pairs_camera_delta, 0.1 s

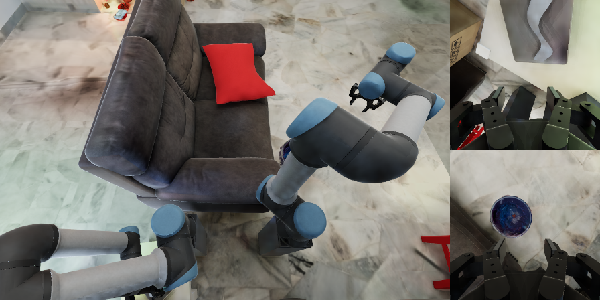R 590 -196 955, 9 40 91, 71 62 -34, 50. L -281 611 1006, 54 38 75, -52 -54 66, 55. Camera 1612, 0 -48 -87

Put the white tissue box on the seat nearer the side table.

R: position x=+0 y=+0 z=+0 rotation rx=+0.1 ry=+0.1 rz=+0.0 grip=+1 | L: position x=+11 y=+0 z=+22 rotation rx=+0.4 ry=+0.3 rz=-0.1 grip=-4
